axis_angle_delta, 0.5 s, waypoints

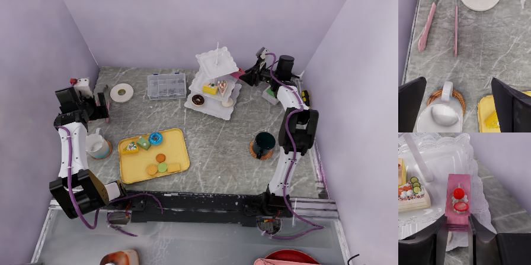R 555 -197 187, 49 85 -18, 86 -50 -3, 24. L 326 423 193, 76 13 -64, 17 -99 0, 82. Camera -161 -13 972, 46 1 -89, 4 -100 1

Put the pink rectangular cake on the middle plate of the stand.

right position: 1.4 2.6 -0.6; rotation: 0.14 -0.86 0.48 3.2; gripper: 1.3
left position: 0.0 0.0 0.0; rotation: -0.47 -0.23 -0.85 0.1
